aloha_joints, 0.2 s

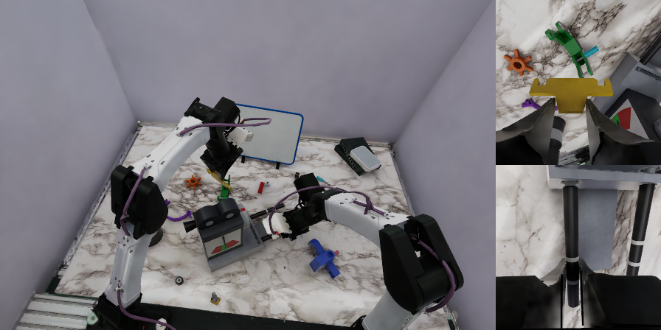R joints 25 101 61 -37 -32 -95, 291 -102 42, -6 55 -83, 84 48 25, 15. L joints -24 126 128 -76 5 12, 411 122 162, 22 -17 -96, -60 -80 0, 37. Camera -77 5 810, 63 4 -78, 9 -100 3
[-0.417, 2.198, 2.228, -1.324, 0.088, 0.213, 0.42, 0.436, 1.766, 1.064, -0.644, -0.554, -1.656, 0.17]

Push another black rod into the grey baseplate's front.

[-0.417, 2.198, 2.228, -1.324, 0.088, 0.213, 0.23, 0.416, 1.773, 1.061, -0.643, -0.516, -1.678, 0.02]
